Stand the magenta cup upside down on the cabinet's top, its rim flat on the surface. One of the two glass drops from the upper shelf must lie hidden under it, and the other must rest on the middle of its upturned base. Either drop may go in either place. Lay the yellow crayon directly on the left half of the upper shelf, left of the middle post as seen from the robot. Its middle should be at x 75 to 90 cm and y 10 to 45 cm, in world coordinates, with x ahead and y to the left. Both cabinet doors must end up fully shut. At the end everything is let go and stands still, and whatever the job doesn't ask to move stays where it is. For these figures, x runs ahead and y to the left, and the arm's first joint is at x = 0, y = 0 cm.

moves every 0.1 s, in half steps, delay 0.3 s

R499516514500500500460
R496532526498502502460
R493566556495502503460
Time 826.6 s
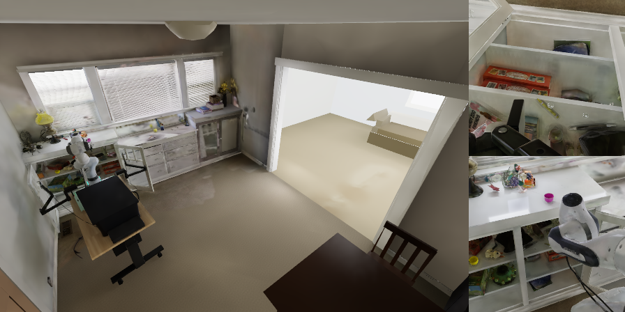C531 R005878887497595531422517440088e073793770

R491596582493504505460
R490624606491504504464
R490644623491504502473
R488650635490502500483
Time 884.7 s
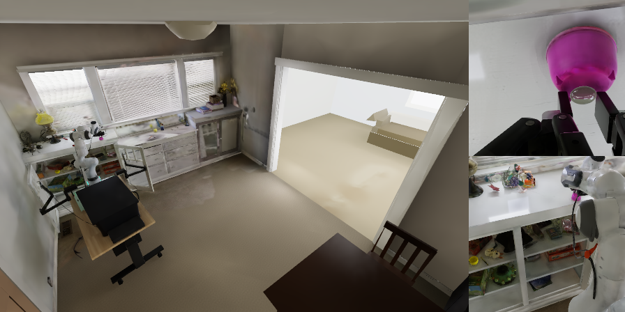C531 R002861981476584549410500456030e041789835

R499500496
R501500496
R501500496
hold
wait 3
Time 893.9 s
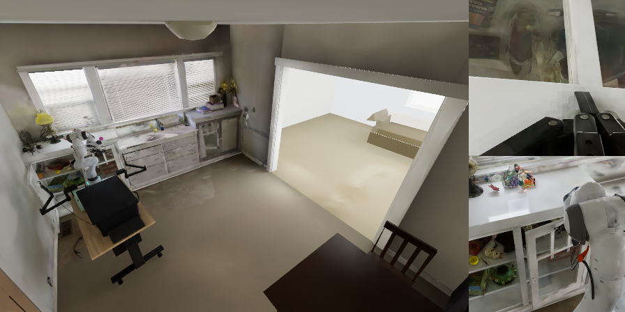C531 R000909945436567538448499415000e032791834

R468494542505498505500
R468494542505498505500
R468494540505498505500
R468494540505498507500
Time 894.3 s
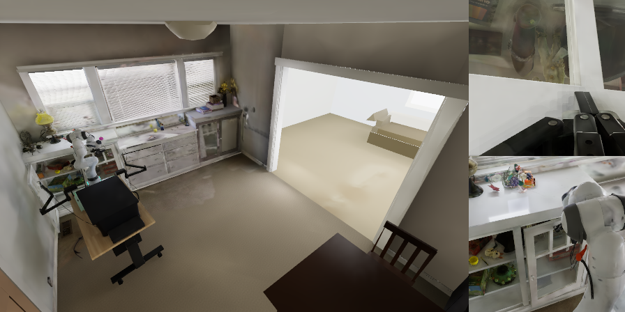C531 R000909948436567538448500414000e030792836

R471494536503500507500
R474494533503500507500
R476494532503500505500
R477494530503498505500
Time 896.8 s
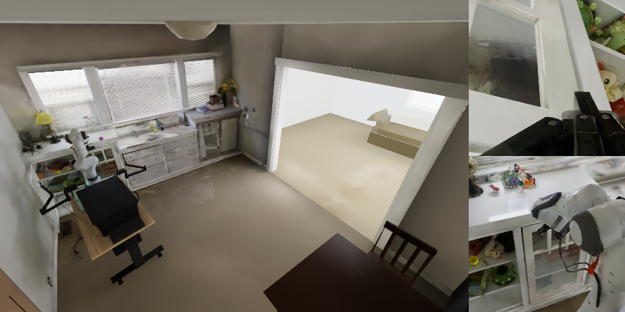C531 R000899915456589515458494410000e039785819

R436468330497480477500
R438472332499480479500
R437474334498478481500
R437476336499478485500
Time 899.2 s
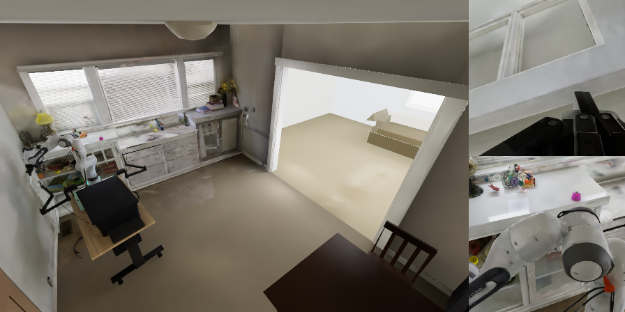C531 R000889770467593488528498404000e020788803

R488502483505496503500
R495500493505498503500
R501500496505498503500
R503500497505498503500
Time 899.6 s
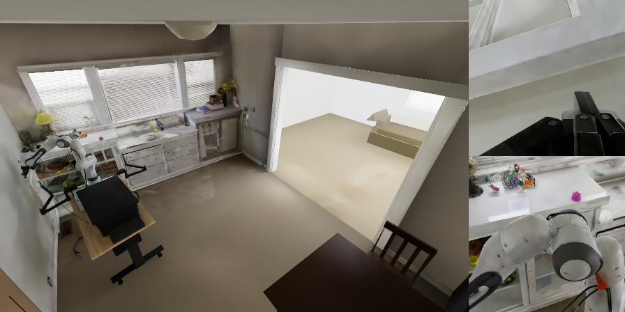C531 R000890763466593486532497405000e015791804

R505500497505496503500
R505500497
hold
R503500505
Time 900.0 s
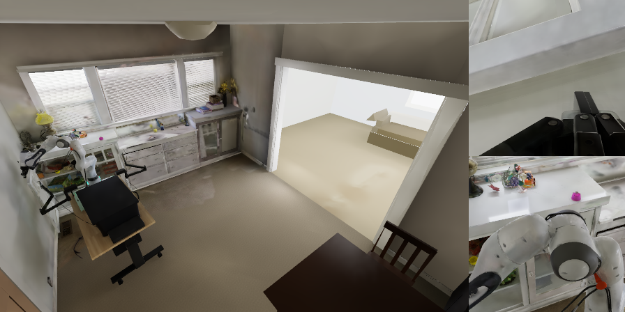C531 R000890763466593487532498405000e014791804

R503500507
R505502505
R505500503
R506500501
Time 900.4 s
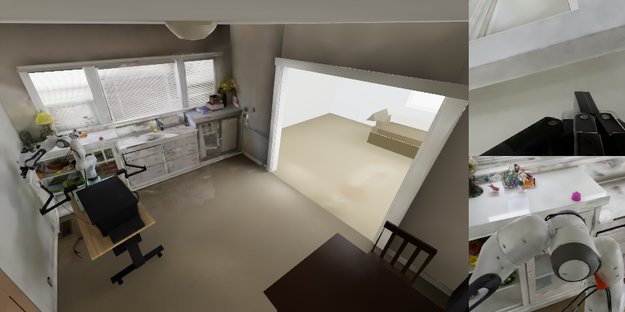C531 R000890762465593487533500406000e014791803

R506498501
R504496501
R503496503
R503496503
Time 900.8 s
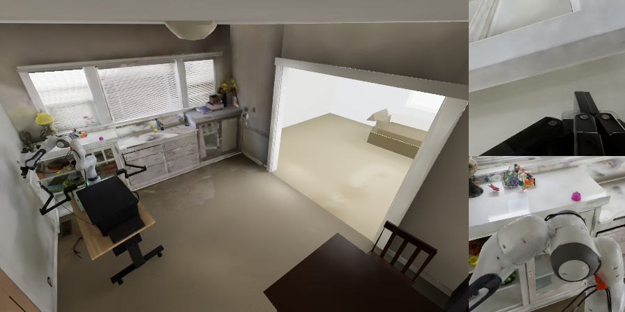C531 R000890763465593487533500406000e014791803

hold
hold
hold
hold
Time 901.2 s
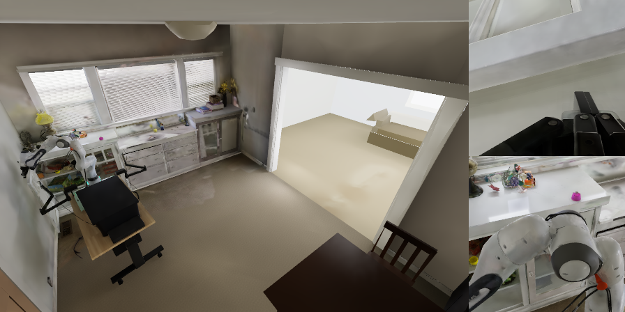C531 R000890763465593488533500406000e015791803

hold
R490506491
R479512485501500496500
R475526482
R470542481
R471560483
R470572487
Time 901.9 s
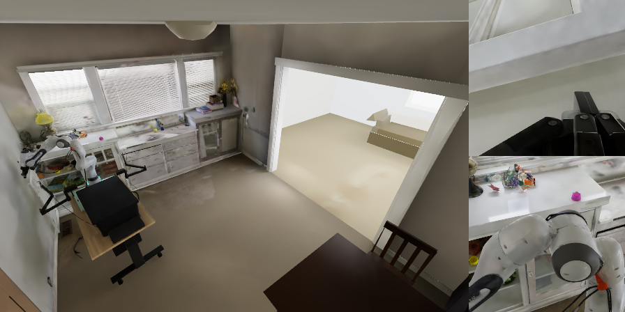C531 R000890762464593488533501406000e014791803

R472566487
R472558487
R476538488
R481530492
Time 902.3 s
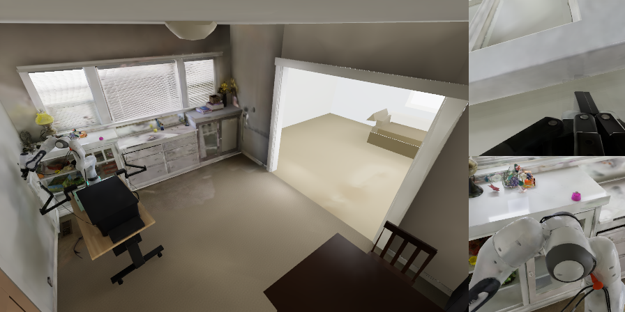C531 R000898762466594489533501406000e010793803

R497524505498504498500
R508516518498508498500
R525512534498514498500
R542510551498518498500
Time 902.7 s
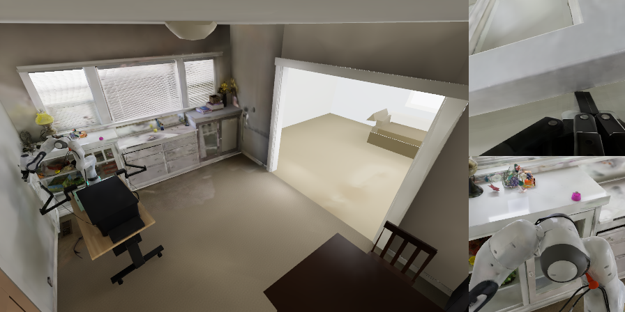C531 R000901761466593489533501406000e008794804

R566506581501526496500
R584504607501532494500
R597502633502538492500
R602500646500542492500
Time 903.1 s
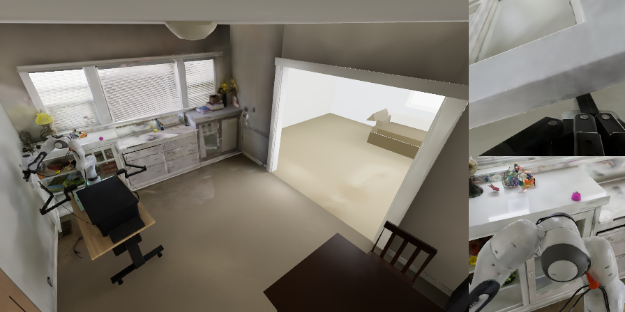C531 R000903766466594491526500403000e011793804

R598500656500544492500
R591502658499548494500
R578502659499550496500
R567502657498550500500
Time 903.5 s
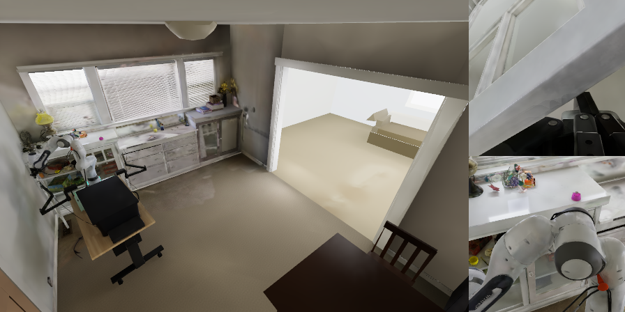C531 R000904786469595498507501400000e020788804

R550502657499552504500
R538502656500554510500
R523504659503556515500
R512504661508556518500
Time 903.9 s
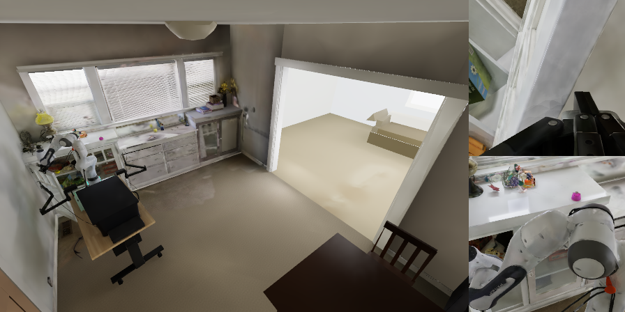C531 R000904811470595507482501402000e028785806

R502504654511552523500
R491504646515550526500
R483508629516544528500
R473512617514540528500
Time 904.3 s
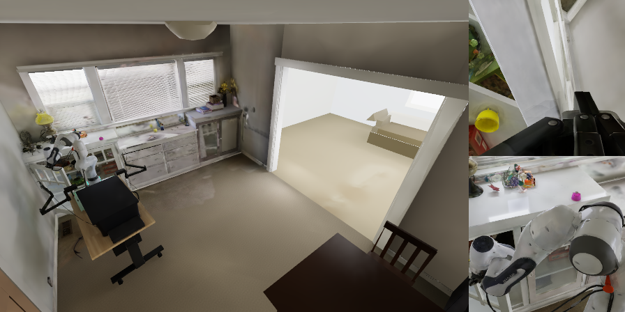C531 R000904836466592519454502411000e031785808

R462514610517536526500
R452512610517532526500
R444512610520530527500
R441512616523528526500
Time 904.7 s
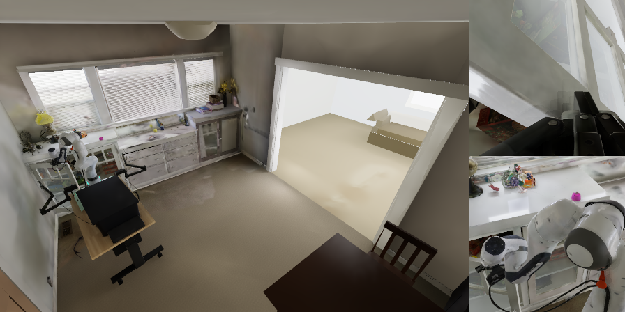C531 R000904854459584536436502423000e029786813

R437510615525526524500
R435510614526524522500
R434510600522520519500
R437510588519516515500
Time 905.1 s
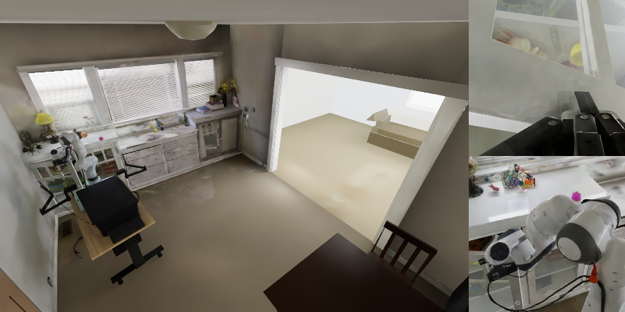C531 R000904868455574550426500433000e024788817

R439510578516514512500
R440508573514510509500
R443508569513508507500
R446508568513508507500
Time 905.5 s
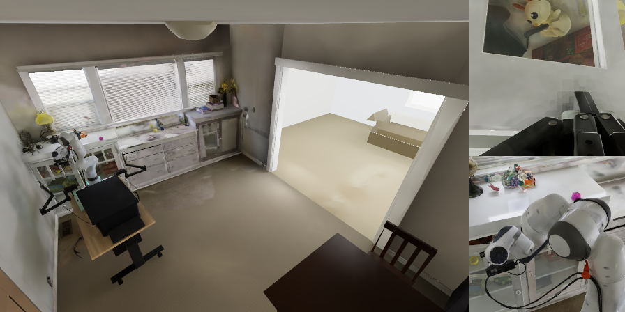C531 R000904881454565560420499440000e018791821

R449508562509506504500
R451508554507504504500
R457508546506502501500
R460508540
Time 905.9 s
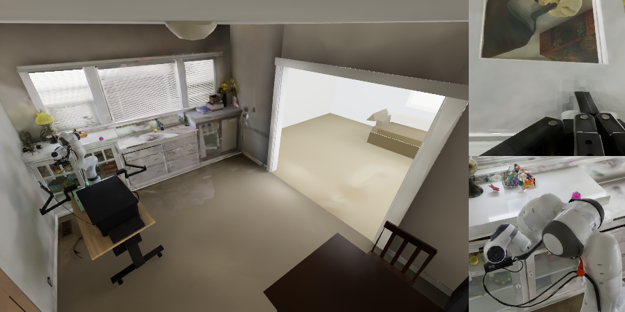C531 R000904889455561565418499443000e014794824

R465510535
R468510532
R471510530
R473510529
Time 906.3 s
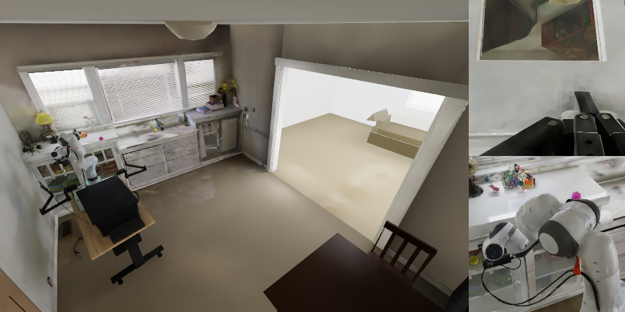C531 R000904893455560566417499444000e011796826

R473512529
R473512529
R476512525
R479512522
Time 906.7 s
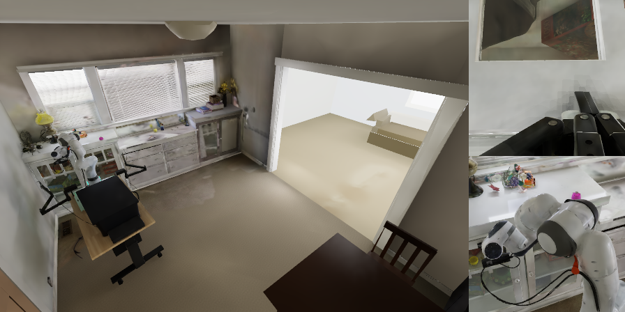C531 R000904894455560566417498445000e010797826

R481512518
R482512516
R484510515
R488508509
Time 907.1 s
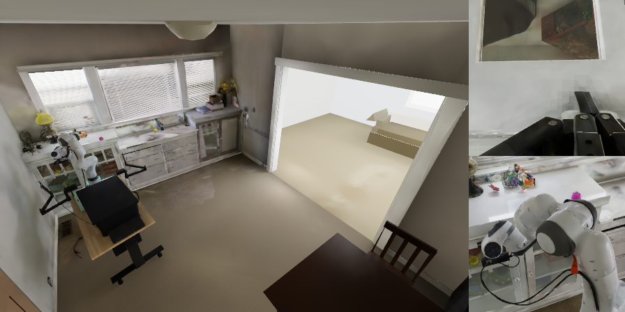C531 R000904896455559567417499445000e009798827

R490504508
R492498508
R491496510
R491496510
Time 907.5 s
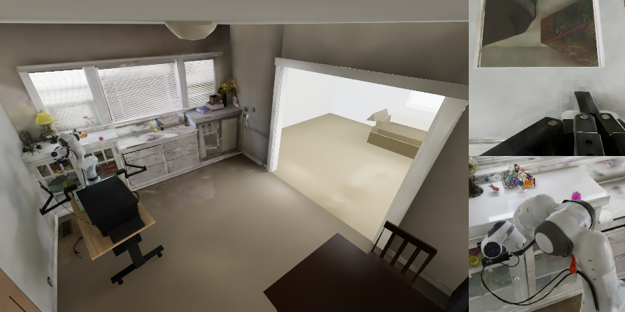C531 R000906896455560566417500444000e008799828

R503492495502500502540
R513488480502500502540
R531478454502500502540
R551470428502502502540
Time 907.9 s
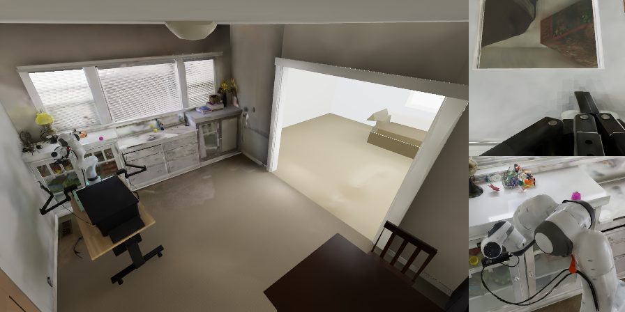C531 R000906896455560566418500443002e008799828

R567460415502502502540
R575452413503504503540
R572454428503504503540
R565460441503506503540
